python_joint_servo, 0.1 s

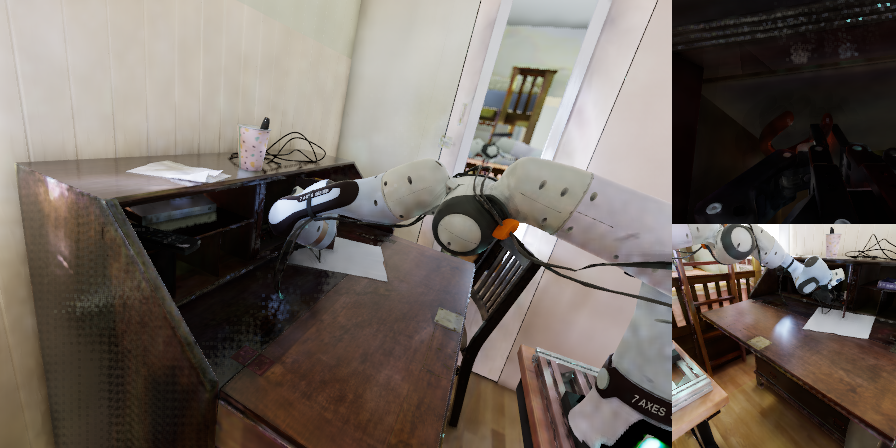R joints -7 78 -11 -48 45 177 -31, 904 -250 22, 74 -19 -64, 26 96 1, 9. Camera 353 587 434, 32 -89 -33, -91 -39 16
arm.servo_j([-0.119, 1.353, -0.189, -0.842, 0.780, 3.083, -0.542])
arm.gripper.move(0.009)

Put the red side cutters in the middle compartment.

arm.servo_j([-0.120, 1.411, -0.207, -0.756, 0.758, 3.055, -0.516])
arm.gripper.move(0.000)
